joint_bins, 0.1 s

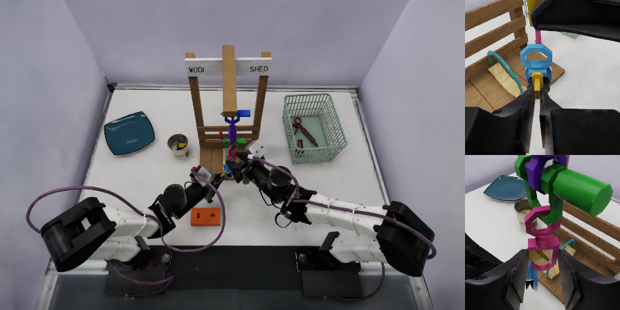R joints 54 71 31 37 11 -1, 259 2 219, 73 68 -4, 69 -73 2, 33. L joints -51 74 10 61 -6 0, 234 45 141, 71 -71 -4, -71 -71 0, 6. Camera -165 14 956, 51 -1 -86, 0 -100 1

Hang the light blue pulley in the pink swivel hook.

128 128 128 128 128 128 0 128 128 128 128 128 128 0
